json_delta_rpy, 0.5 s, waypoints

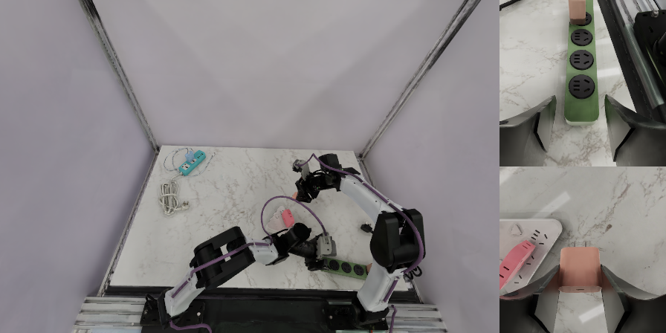R 417 -153 109, 26 59 -76, 83 -54 -13, 42. L 170 -231 72, -16 -95 -26, -99 17 1, 54. Camera -41 72 876, 62 -1 -79, 2 -100 3

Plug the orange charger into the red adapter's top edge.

{"right": {"position": {"x": -7.8, "y": -7.0, "z": 44.8}, "rotation": {"roll": -19.2, "pitch": 8.5, "yaw": -41.0}, "grip": 0.00}, "left": {"position": {"x": 0.0, "y": 0.1, "z": -0.1}, "grip": 0.62}}
